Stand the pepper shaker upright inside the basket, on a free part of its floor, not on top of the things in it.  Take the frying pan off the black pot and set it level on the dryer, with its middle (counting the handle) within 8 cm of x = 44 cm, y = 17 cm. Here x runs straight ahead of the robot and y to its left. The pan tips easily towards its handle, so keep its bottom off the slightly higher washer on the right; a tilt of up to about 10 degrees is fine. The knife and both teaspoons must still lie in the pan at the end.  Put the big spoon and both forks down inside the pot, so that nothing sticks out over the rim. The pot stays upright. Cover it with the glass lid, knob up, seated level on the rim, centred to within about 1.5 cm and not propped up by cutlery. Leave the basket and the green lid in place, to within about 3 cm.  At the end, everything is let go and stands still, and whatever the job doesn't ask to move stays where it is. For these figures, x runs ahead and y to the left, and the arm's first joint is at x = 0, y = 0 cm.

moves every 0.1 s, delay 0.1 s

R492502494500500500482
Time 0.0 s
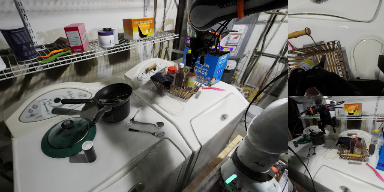C536 R568576414523597505427521435087e617498310

R485504489500501500482
R474505481501502501485
R465506474501504502495
R461505470501506503500
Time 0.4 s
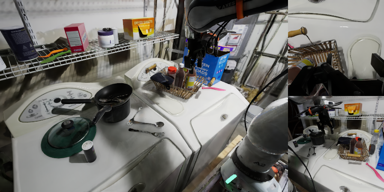C536 R564577412523597505427521435069e617498310

R461504469502508504500
R462503469502509505500
R463503469503510505500
R464503468503510505500
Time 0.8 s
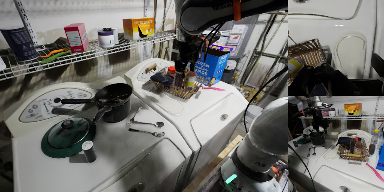C536 R552578403521598505423520440069e616498310

R464503468503510505500
R464503467504510506500
R465503467504510506500
R466504467504511506500
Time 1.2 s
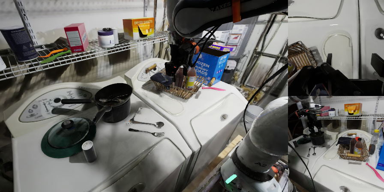C536 R541579394518598506417518447069e616498309

R466504467504511505500
R466504467504510505500
R466504467504510505500
R465505467504510505500
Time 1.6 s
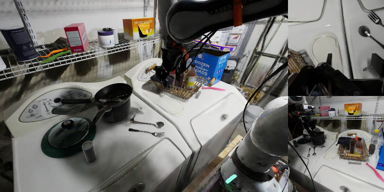C536 R530581385515599508412517455069e615499307

R465505467504510505500
R465506468503510505500
R464507468503510505500
R463507469503511505500
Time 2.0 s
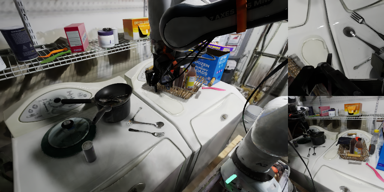C536 R520582375512599511408515464069e614499306

R462507469503511505500
R461506468502510504500
R460504468502510504500
R459504468502510504500
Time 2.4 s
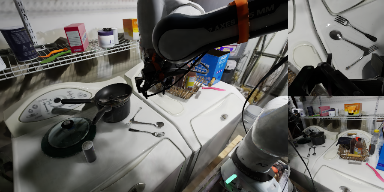C536 R510585366509599515405513473069e612499306

R458504468502510504500
R458504469502510504500
R457505470502510503500
R457505471502510503500
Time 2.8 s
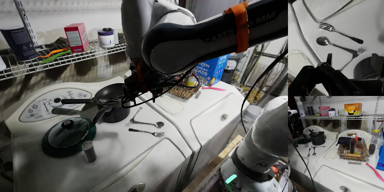C536 R500586356507598517402510481069e608498307

R457505474503510503500
R457506476504510503500
R456506477504510502500
R456507477504509502500
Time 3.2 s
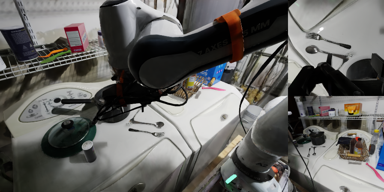C536 R489589346505598520401507491069e601498311

R454508477503509502500
R454509478503510502500
R453510478502510503500
R453511478502510502500
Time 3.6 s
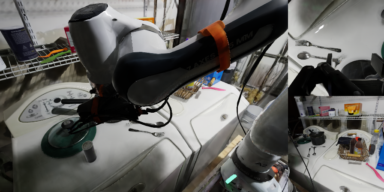C536 R478592339504597526400505499069e592498319

R454513479502510501500
R454515480502511501500
R454518480501511500500
R454521482501511500500
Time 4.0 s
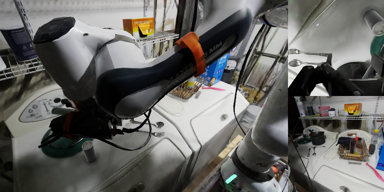C536 R466596333503595530400501507069e579501331

R456522485501510499500
R466517490501508499500
R470515493501507499500
R474512495502507499500
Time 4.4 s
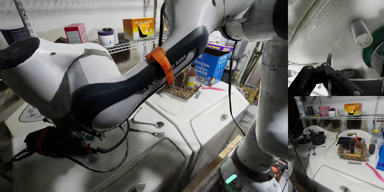C536 R456603328505595531401500514069e565508339

R477509496503506499500
R479508496503506499500
R484505498502505499500
R487505500502504500500
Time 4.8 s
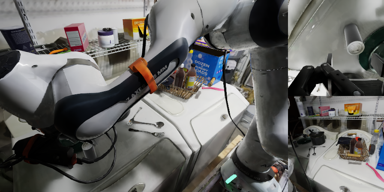C536 R450607326506595532402500519069e557514341

R489504502502503500500
R491504502503503500500
R491504502503503499500
R491505501503503499500
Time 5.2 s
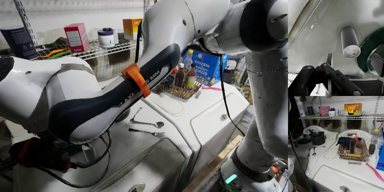C536 R447609326506594532402500520069e554516341

R491505501502503499500
R493503502502503500500
R495500503502503500500
R496498503
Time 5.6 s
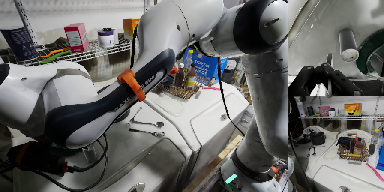C536 R446611326507594532402500521069e552518341

R497496503
R497496502
R497497502
R498498502
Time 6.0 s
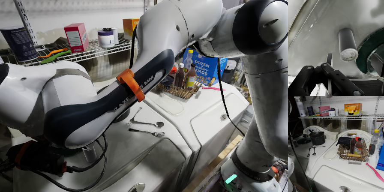C536 R446611326507594533403500522069e552518341

R498499501
hold
hold
hold
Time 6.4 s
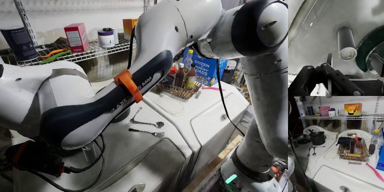C536 R445610326508594534403500523069e551519340

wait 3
R501506503
R502513507
R502524511
R503531513
